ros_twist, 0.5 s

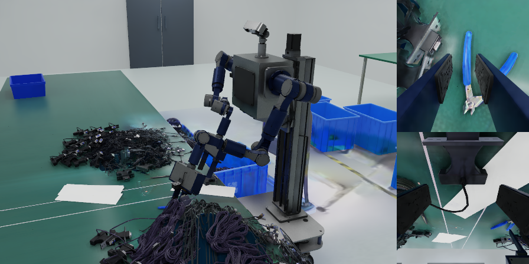R 351 146 61, 41 4 -91, -8 100 0, 86. L 568 373 39, 47 16 -87, 31 -95 -1, 29. Camera 938 1682 857, -32 -88 -34, -94 34 0

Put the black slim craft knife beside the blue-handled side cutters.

right_twist: {linear: {x: 0.001, y: -0.002, z: 0.037}, angular: {x: -0.01, y: 0.00, z: 0.00}}
right_gripper: {position: 0.086}
left_twist: {linear: {x: 0.001, y: 0.001, z: 0.014}, angular: {x: 0.00, y: 0.00, z: 0.00}}
left_gripper: {position: 0.027}
